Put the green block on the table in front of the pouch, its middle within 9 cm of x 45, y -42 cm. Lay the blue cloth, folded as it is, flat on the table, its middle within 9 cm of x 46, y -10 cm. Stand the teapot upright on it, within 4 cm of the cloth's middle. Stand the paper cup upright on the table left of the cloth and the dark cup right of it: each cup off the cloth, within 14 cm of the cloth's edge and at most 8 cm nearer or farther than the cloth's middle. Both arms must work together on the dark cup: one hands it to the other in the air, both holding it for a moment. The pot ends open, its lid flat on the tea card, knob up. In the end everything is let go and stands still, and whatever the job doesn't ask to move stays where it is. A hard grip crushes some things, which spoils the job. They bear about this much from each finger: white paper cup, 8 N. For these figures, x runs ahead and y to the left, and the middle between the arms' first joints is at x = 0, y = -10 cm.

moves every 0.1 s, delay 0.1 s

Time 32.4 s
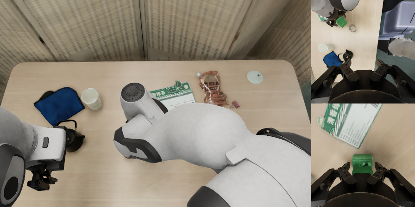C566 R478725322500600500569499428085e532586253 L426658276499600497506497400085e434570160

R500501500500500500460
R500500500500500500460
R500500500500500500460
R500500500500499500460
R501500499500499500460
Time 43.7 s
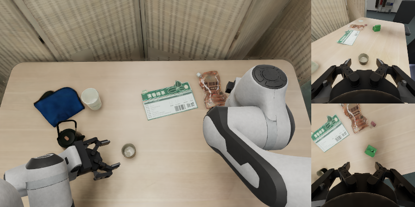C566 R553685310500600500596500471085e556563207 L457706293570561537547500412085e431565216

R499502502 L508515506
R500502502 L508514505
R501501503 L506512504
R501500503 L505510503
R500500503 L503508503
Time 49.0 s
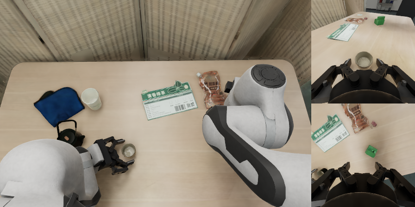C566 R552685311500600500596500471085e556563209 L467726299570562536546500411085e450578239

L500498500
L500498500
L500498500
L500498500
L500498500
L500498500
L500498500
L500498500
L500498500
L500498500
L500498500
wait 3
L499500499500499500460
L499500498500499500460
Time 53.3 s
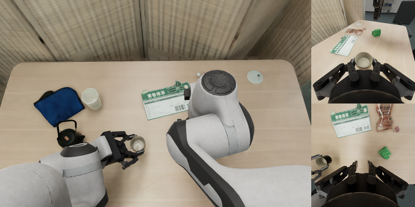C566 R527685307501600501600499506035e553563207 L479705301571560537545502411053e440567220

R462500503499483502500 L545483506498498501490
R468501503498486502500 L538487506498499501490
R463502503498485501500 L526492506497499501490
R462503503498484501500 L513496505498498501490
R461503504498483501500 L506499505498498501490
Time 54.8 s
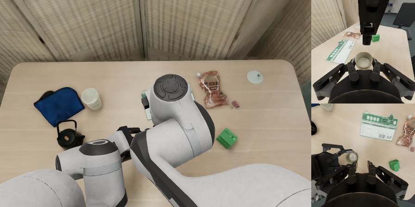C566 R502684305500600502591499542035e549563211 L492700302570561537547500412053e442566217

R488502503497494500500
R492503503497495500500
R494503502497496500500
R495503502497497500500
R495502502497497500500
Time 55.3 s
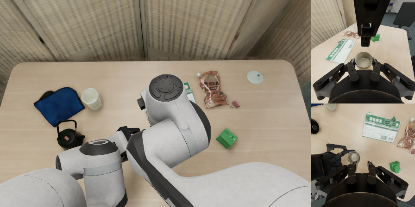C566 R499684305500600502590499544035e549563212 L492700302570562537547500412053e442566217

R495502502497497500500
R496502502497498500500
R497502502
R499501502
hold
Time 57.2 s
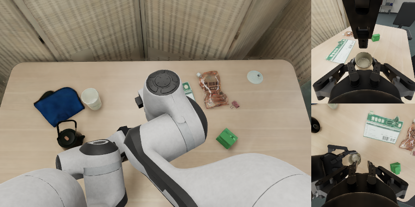C566 R498684306500600500589500546035e548564215 L492700302570562537547500412053e442566217

hold
R501501498
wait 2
R497511498
R495518498
R493524498
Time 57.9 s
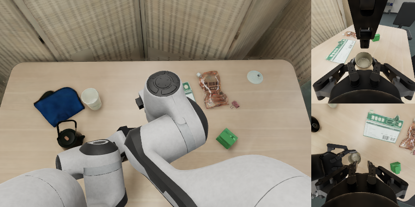C566 R499685305500600499589500547035e548564215 L492700302570562537547500412053e442566217

R491526500
R490525502
R491519504
R492516506
R493515507
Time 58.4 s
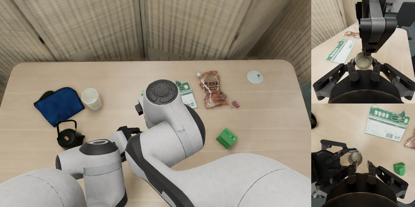C566 R498691303500600498588501547035e547564218 L491700302570562537547500412053e442566217

R494515507
R494516506
R495517506
R495516506
R495513506
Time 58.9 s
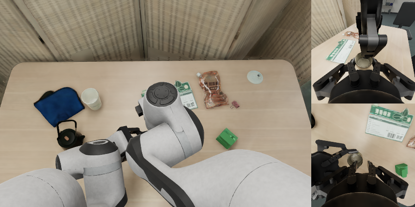C566 R497694303499600498588502547035e546565220 L491700302570562537547500412053e442566217

R495510507
R496508507
R496506507503500499500
R496506507503500499500
R496506506
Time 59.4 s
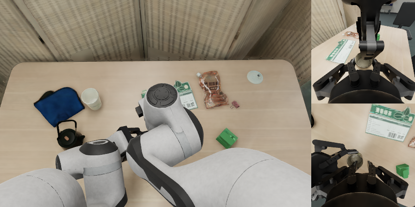C566 R497696303499600498588502547035e546565221 L492700302570561537547500412053e442566217

R497506505
R498505503
R499503503
R499501502
R500499502
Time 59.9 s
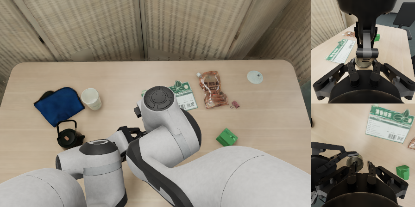C566 R496698304500600500588500547035e545566223 L492700302570561537547500412053e442566217

R500498502
R500498502
R500498501
hold
hold
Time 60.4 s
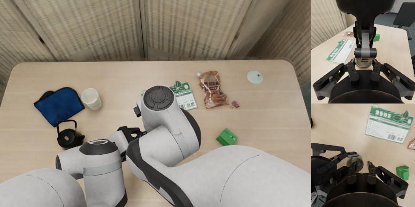C566 R496697304500600501588500547035e545566223 L492700302570561537547500412053e442566217

hold
R501500499499500500465
R501500499499500500465
R501500499499500500468
R501500499499500500476
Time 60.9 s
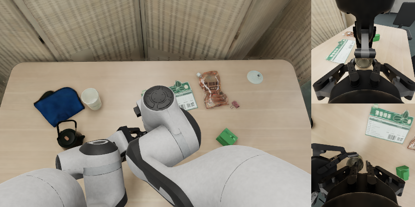C566 R496697304500600501588500547019e545566223 L492700302570561537547500412053e442566217

R501500499499500500485
R501500499499500500493
R501500499499500500493
R501500499499500500493
hold
hold
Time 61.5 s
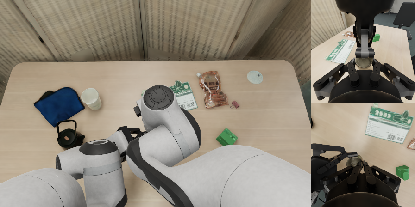C566 R496697304500600500588500547007e545566223 L492700302570561537547500412053e442566217

hold
hold
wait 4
L499501500500500501531
L499501500500500501531
L499500501500500501531
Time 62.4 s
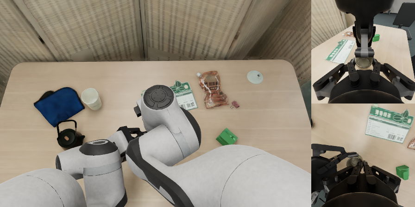C566 R496697304500600500588500547007e545566223 L492700302570561537547500411057e442566217

R499499502 L499500501500500501524
R498499502 L500500500500500501516
R497499502 L500500500500500500507
R497499502
R498499502
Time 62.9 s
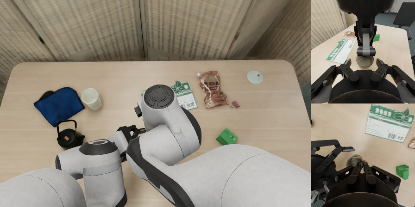C566 R496697304500600499588500547007e545566223 L491700302570562537547500411085e442566217

R498499501
R498500501
hold
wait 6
R513502503 L488494496
R526503508 L475488492
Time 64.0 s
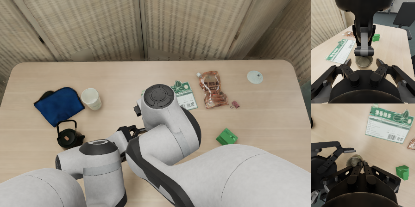C566 R496697305500600500588500547007e546566223 L491700302570562537546500411085e441566217

R538504512 L462481488
R534503511 L467481489
R538506507 L464481492501501501500
R540509503 L463483495502505504500
R542511500 L460485499502507506500
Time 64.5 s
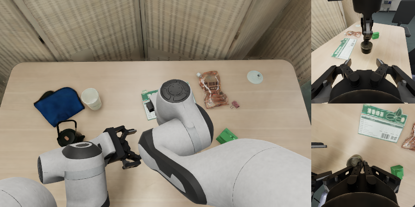C566 R506699309500600500588501547007e547566224 L480697300569563535543503410085e434564212

R545513498 L457488505502508507500
R545514497 L455490509503508507500
R545514496 L455492511503509508500
R533510496 L468494510502506505500
R528516496 L470494514501506504500
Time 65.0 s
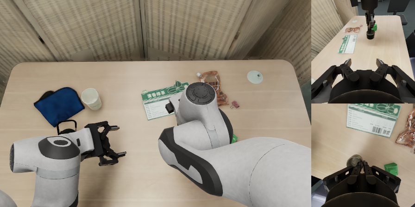C566 R522704309500600499588500547007e550566225 L463694302566569530530512405085e428564207

R526521497 L469496517501507505500
R527528497 L463497520502509506500
R523524498 L470499518501506504500
R517524499 L467502519501507505500
R511523500 L465504520501510507500
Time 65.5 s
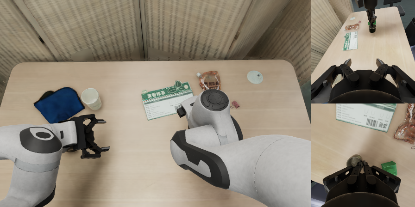C566 R531711309499600500589501546007e551567229 L450691306563573527519518404085e426564208

R508525500 L460505523502512509500
R507520500 L468504520501509507500
R507518500 L466505521502510507500
R507515501 L464505521502511508500
R506515501 L458505523503513509500
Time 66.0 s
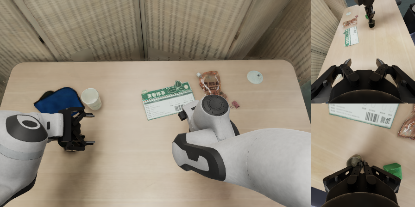C566 R532719308498600499589502546007e551570236 L438691311558578522506523403085e427565213

R506511502 L466505520502510507500
R506507502 L465505521502510507500
R506504502 L463505521502511508500
R506501503 L458504524503513509500
R506500503 L466504520502510507500
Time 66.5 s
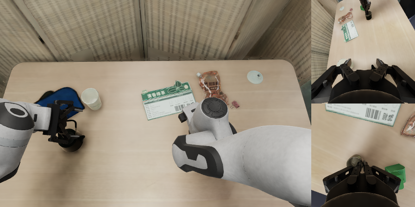C566 R532722308498600499589502545007e550571238 L424691317552583519490527404085e428566219

R506500503 L465505521502510508500
R505500503 L463506521502511509500
R503500502 L458507524502513510500
R501501501 L466506520501510507500
L464508521501511507500
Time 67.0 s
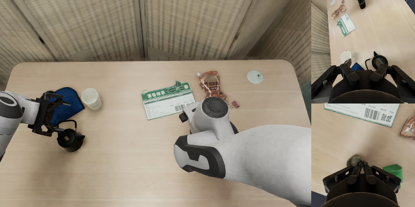C566 R533722309500600500588500548007e551571238 L411692323545588516475530408085e429569226

L462510521502512508500
L457511524503513510500
L467510520501510508500
L467512520501510508500
L465514522502512508500
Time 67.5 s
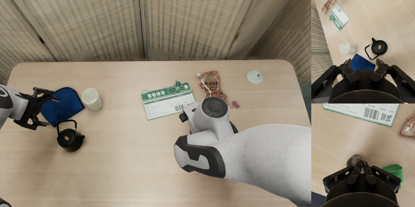C566 R533722309500600500588500547007e551571239 L397694328537592515460530413085e429573235

L460516525503514510500
L470514520502510507500
L469517521502510508500
L468519523502512509500
L464520525503513510500
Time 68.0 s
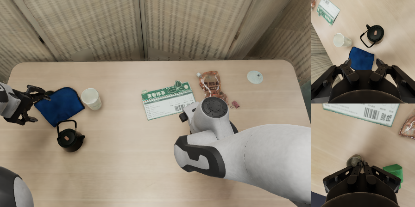C566 R533722309500600500588500547007e551571239 L385698333530594514446529421085e428578242

L469518523503510508500
L472518521503508508500
L476517520503507507500
L478515519503507507500
L481513518502506506500
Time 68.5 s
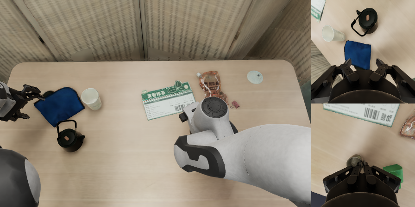C566 R533722309500600500588500547007e551571239 L374703337523596514435526428085e427583249

L483511517502505505500
L486510516502504504500
L487509515502504504500
L488509514502504504500
L489508514502503503500
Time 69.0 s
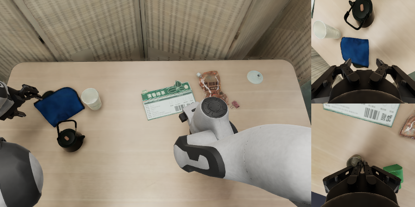C566 R533722309500600500588500547007e550571239 L369706339520597514430524433085e425587252

L489508513502503503500
L491507512502502503500
L494506511501501502500e492506505
L496504510e493504503
L497503509
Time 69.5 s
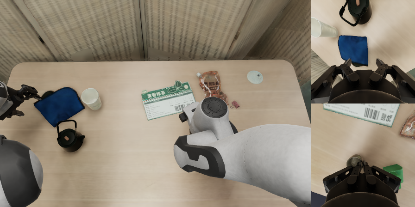C566 R533722309500600500588500547007e550571239 L367707341518597514428523435085e424588253

L497501509
L498501508
L499501507
L499502505
L499503503
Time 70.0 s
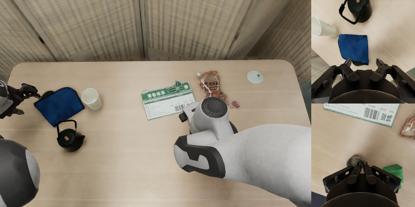C566 R533722309500600500588500547007e550571239 L367707342518597515427523436085e423589254

L499502501
hold
hold
hold
hold
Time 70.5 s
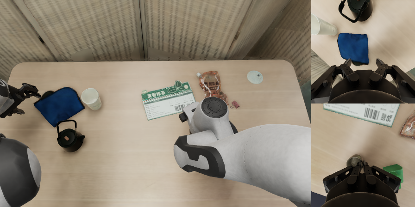C566 R533722309500600500588500547007e550571239 L366708343517597515428522435085e423589255

hold
R501499500500500500526 L503512496500498500460
R501499500500500500526 L505525493500495500460
R501499500500500500524 L507537492501494500460
R501499500500500500516 L508545491501494500468
R501492500500500500508 L507541492501496499477
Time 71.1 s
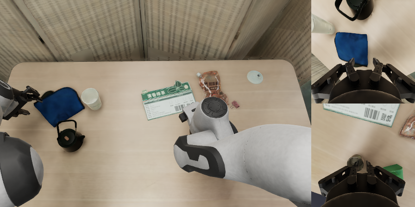C566 R533722309500600500588500547028e551571238 L367714342515598515430521432059e422591256

R501485500 L504533494501497499486e492510507
R504471500 L502524497502499499494e490507504
R508460498 L501517498
R518455497 L500509498
R527455495 L501504499
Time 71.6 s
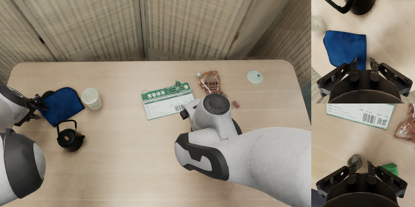C566 R534716310500600501589499546032e551569234 L368726341515598515432521429040e420595259

R530460494
R535466492
R538471490
R537475489 Le493497497
R538476490 L501501499e492497496
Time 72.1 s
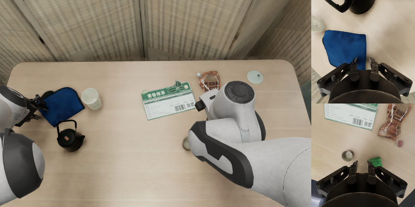C566 R547703312502600501589498546032e555565223 L368726341515598515432522430040e420596259

R537476490 L501500498
R534477491499499502500 L501498496
R523482492499499502500 L501497496
R518485493499498502500 L501498496
R514487493498498502500 L501498496
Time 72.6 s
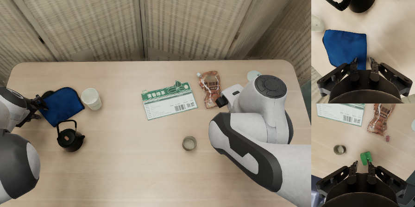C566 R561695312502600502589497545032e557564216 L368727341516597517432523430040e418596259

R514488493498498502500 L501498497
R514489494498498502500 L501498498
R512489495498498502500 L501498499e494497497
R510490496498497502500 Le493498497
R508491496498497502500
